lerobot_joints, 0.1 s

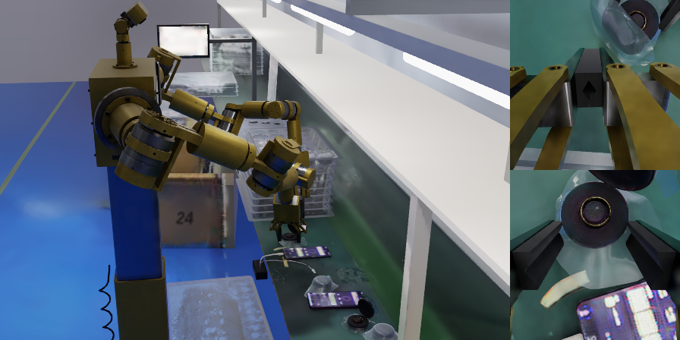R joints -29 92 13 -39 70 49 -20, 461 75 17, 16 47 -87, 95 -31 1, 54. L joints 27 80 -35 -60 -62 83 31, 515 148 75, 3 -34 -94, -100 -9 0, 0. Camera 83 -1766 958, 13 93 -34, 99 -14 0
{"right_j1.pos": -28.6, "right_j2.pos": 91.8, "right_j3.pos": 13.3, "right_j4.pos": -39.3, "right_j5.pos": 70.0, "right_j6.pos": 49.2, "right_j7.pos": -20.1, "right_grip.pos": 60, "left_j1.pos": 26.6, "left_j2.pos": 79.6, "left_j3.pos": -34.6, "left_j4.pos": -59.7, "left_j5.pos": -62.0, "left_j6.pos": 83.4, "left_j7.pos": 31.5, "left_grip.pos": 0}

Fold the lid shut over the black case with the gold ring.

{"right_j1.pos": -28.6, "right_j2.pos": 91.8, "right_j3.pos": 13.3, "right_j4.pos": -39.3, "right_j5.pos": 70.0, "right_j6.pos": 49.2, "right_j7.pos": -20.1, "right_grip.pos": 42, "left_j1.pos": 27.0, "left_j2.pos": 79.5, "left_j3.pos": -34.7, "left_j4.pos": -60.6, "left_j5.pos": -61.7, "left_j6.pos": 83.3, "left_j7.pos": 30.9, "left_grip.pos": 0}
